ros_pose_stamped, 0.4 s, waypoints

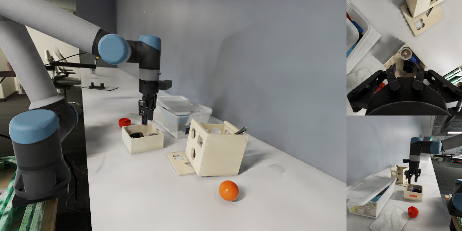R 355 32 112, 0 0 -100, -63 -77 0, 56. Camera 125 -628 356, 44 85 -30, 90 -44 8
pose: {position: {x: 0.3550, y: 0.0316, z: 0.1120}, orientation: {x: -0.942, y: 0.336, z: 0.001, w: 0.001}}
gripper: {position: 0.0556}

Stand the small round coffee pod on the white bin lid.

pose: {position: {x: 0.3630, y: 0.0205, z: 0.0531}, orientation: {x: -0.933, y: 0.359, z: 0.000, w: 0.001}}
